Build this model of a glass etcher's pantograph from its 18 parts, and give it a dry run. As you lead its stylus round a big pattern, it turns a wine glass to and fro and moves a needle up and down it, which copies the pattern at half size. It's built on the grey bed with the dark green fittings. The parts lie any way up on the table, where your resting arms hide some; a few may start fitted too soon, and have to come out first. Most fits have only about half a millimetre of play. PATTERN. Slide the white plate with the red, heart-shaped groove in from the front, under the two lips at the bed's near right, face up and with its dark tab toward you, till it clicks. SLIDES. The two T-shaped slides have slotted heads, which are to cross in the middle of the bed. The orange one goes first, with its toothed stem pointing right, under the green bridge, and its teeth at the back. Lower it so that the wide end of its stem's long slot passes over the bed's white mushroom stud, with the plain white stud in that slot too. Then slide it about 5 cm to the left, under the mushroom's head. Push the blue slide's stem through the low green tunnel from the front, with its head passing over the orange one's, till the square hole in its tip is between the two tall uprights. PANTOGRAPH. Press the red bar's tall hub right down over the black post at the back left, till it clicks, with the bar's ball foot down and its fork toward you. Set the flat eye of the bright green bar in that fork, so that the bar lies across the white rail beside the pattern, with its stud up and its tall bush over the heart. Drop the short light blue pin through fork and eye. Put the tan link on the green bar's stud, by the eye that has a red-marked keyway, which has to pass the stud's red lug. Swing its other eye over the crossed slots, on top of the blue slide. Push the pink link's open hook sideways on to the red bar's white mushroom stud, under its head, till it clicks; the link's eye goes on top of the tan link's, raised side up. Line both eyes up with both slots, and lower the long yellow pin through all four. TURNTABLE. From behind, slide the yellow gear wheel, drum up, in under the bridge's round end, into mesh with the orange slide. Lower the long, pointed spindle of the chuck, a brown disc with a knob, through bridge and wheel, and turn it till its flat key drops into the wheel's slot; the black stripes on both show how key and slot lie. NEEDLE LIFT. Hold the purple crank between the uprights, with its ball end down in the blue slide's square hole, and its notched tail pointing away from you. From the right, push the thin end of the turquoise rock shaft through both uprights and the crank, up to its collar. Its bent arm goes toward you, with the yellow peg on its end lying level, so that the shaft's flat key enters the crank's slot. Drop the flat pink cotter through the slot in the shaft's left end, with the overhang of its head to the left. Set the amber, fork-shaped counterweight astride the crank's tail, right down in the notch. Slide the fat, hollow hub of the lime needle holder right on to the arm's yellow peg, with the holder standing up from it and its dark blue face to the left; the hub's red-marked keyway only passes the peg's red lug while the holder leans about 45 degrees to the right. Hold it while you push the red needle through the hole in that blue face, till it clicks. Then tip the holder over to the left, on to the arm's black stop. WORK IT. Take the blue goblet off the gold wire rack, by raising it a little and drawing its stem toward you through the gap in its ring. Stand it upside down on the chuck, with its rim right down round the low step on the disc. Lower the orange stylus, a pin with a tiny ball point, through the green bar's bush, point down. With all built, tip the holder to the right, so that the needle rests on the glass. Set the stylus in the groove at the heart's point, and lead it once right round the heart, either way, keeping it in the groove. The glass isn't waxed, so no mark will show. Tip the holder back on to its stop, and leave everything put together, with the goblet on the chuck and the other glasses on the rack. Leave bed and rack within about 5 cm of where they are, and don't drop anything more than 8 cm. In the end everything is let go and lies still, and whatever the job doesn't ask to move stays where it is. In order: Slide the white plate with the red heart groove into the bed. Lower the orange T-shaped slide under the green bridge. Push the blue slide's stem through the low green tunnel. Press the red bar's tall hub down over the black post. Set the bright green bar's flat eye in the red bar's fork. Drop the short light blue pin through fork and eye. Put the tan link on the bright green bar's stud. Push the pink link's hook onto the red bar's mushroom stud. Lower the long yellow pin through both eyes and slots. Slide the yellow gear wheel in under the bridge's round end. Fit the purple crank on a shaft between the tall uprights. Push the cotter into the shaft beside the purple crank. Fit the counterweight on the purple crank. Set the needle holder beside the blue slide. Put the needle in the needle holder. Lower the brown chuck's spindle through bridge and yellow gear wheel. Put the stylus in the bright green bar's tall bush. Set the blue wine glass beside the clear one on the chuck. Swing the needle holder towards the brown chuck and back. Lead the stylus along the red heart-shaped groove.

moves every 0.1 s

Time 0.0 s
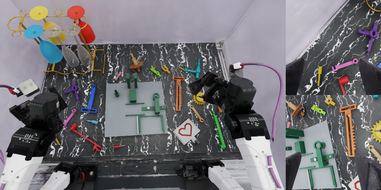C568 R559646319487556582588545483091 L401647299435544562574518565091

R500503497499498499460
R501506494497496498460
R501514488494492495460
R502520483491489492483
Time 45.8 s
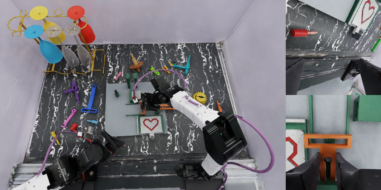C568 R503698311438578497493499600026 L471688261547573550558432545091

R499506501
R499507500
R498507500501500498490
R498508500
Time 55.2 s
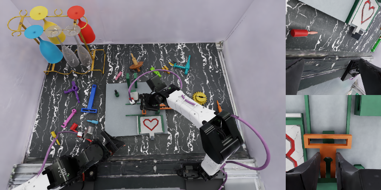C568 R505700311448586499495498600026 L471688261547573550558432545091

R495512501
R495512501
R495512501
R495512501
R494512501
R494512501
R494512501
R495512501
R495512501
R495511501500500501490
R495510501500499502490
R495509501500499504490
R496507501500499505490
R496506501500499507490
R496504501500499509490
R497503501500499509490
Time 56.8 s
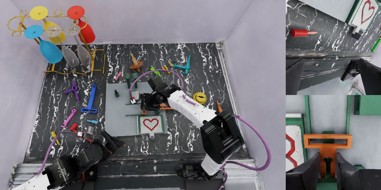C568 R505700311446584498495499600026 L471688261547573550558432545091

R497501500501498509490
R497501500501498508490
R496500499501498508490
R496500499500498507490
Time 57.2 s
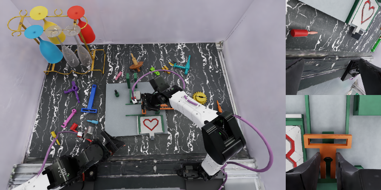C568 R505700311443582499495498600026 L471688261547573550558432545091

R495500498500498506490
R496501498500498506490
R496501498500498505490
R496501498500498505490
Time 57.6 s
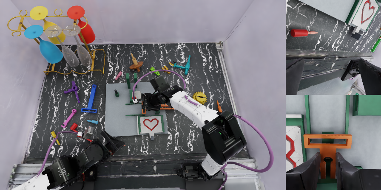C568 R505700311442581498495498600026 L471688261547573550558432545091

R496501498500498505490
R496501498500498504490
R496501498500498504490
R498501499
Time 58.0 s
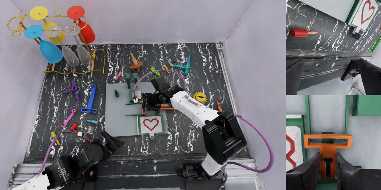C568 R505700312440580498495499600026 L471688261547573550558432545091

R498501499
R498501499
R498501499
R498501499
R498501499
R498501499
R498501499
R498501499
R498501499
R497501499
R497501499
R496501499
R495501499
R494501499
R494501499
R493502499
R492502499
R492502499
R491502499
R491502499
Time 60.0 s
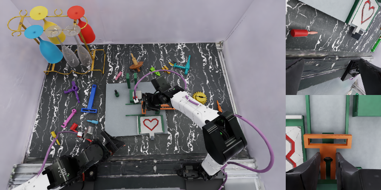C568 R505700311439579498495499600026 L471688261547573550558432545091

R492502499
R493502499
R494502499
R495502500
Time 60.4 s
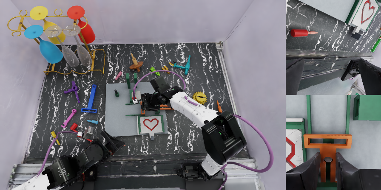C568 R503700311439579498494498600026 L471688261547573550558432545091

R497501500
R498499500
R498497500
R498496500
R498496500
R498496500
R499497500
R498497500
R499497500
R499497500
R499498500500500500490
R498499500500500498490
R499500500500500497490
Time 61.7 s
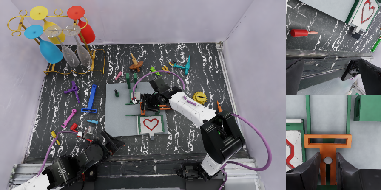C568 R503701311439579498494498600026 L471688261547573550558432545091

R498501500500500495490
R498503500500500494490
R498504500500500494490
R499504500500500494490
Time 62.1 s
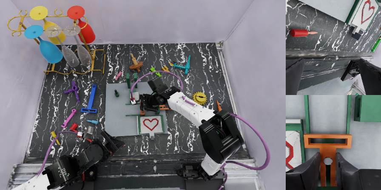C568 R503702311442582499494498600026 L471688261547573550558432545091

R499504500500500494490
R499504500500500494490
R499504500500500494490
R500503500499500495490
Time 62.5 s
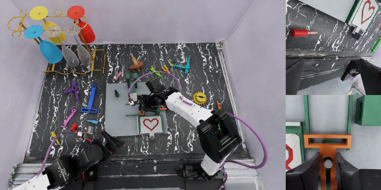C568 R502703311444583499494497600026 L471688261547573550558432545091

R503503501499500495490
R503503501499500496490
R504503501500500496490
R504503501500500496490
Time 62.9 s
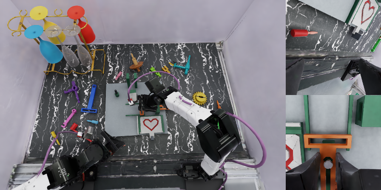C568 R502703311445583498494498600026 L471688261547573550558432545091

R504503501500500496490
R504503501500500497490
R504502500
R504502501
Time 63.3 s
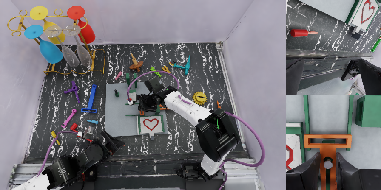C568 R502703311446584498494499600026 L471688261547573550558432545091

R504502501
R503502500
R503502500
R503502500
R500502500
R498502500
R493502500
R489501499
R485501499499501501490
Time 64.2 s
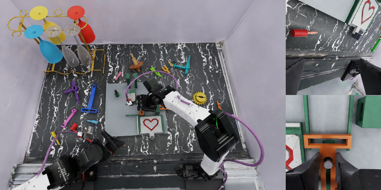C568 R502703311449586498494498600026 L471688261547573550558432545091

R481501500
R477501500499501504490
R476501500499500504490
R480501500499500505490
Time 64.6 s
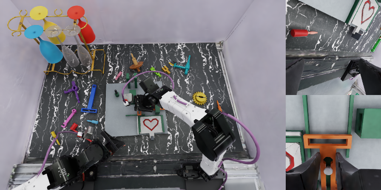C568 R498703311449586498494498600026 L471688261547573550558432545091

R481500500499500505490
R482500500499500505490
R480500500499500505490
R482500500499500505490
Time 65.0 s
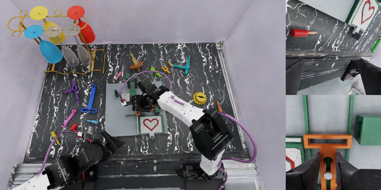C568 R496703311449586498494498600026 L471688261547573550558432545091

R482500500499501505490
R482500500499501506490
R483500500499500506490
R485500501499500506490
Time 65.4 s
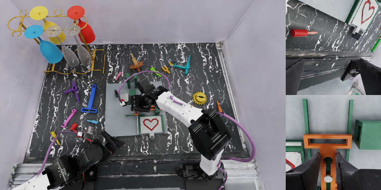C568 R494703311449586498494498600026 L471688261547573550558432545091

R486500501499500506490
R487500501499500506490
R487500500499500505490
R487500500499500505490
R487500501499500505490
R490500500499500505490
